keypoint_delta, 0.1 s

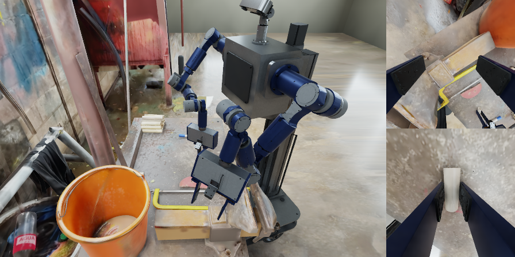R 46 804 920, 1 100 0, -85 1 53, 21. L 44 609 456, -25 96 -10, -84 -16 51, 86. Camera 820, 0 56 83, 100 0 0

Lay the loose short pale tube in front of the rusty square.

R482462495481501513517501490 L500500500500500500500500500
